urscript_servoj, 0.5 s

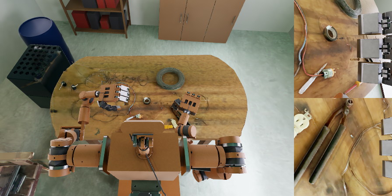R joints 98 -97 -113 -118 -58 62 41, 437 -251 138, -10 28 -96, -23 93 29, 77, tips -132 -42 140, -180 -131 131, -156 -160 129, -132 -186 115. L joints -116 -73 -88 66 -126 -102 -82, 421 185 205, 8 -25 -96, 61 -75 25, 35, tips -134 62 126, -131 103 124, -106 129 121, -81 153 114. Camera -196 -31 1283, 53 3 -85, 1 -100 -3
servoj([1.7060, -1.7016, -1.9703, -2.0559, -1.0109, 1.0743, 0.7189]) # right
rq_move(83) # right
set_thumb([-0.132, -0.042, 0.140]) # right
set_index([-0.180, -0.131, 0.131]) # right
set_middle([-0.156, -0.160, 0.129]) # right
set_ring([-0.132, -0.186, 0.115]) # right
servoj([-2.0253, -1.2798, -1.5299, 1.1585, -2.2068, -1.7854, -1.4339]) # left
rq_move(181) # left
set_thumb([-0.134, 0.062, 0.126]) # left
set_index([-0.131, 0.103, 0.124]) # left
set_middle([-0.106, 0.129, 0.121]) # left
set_ring([-0.081, 0.153, 0.114]) # left

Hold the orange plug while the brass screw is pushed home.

servoj([1.7871, -1.7043, -1.9874, -2.0307, -0.8804, 1.1257, 0.6052]) # right
rq_move(101) # right
set_thumb([-0.132, -0.044, 0.139]) # right
set_index([-0.172, -0.125, 0.132]) # right
set_middle([-0.148, -0.154, 0.130]) # right
set_ring([-0.124, -0.180, 0.117]) # right
servoj([-2.0564, -1.2823, -1.5370, 1.0876, -2.2671, -1.8936, -1.3948]) # left
rq_move(184) # left
set_thumb([-0.135, 0.062, 0.126]) # left
set_index([-0.130, 0.103, 0.125]) # left
set_middle([-0.106, 0.128, 0.121]) # left
set_ring([-0.081, 0.152, 0.113]) # left
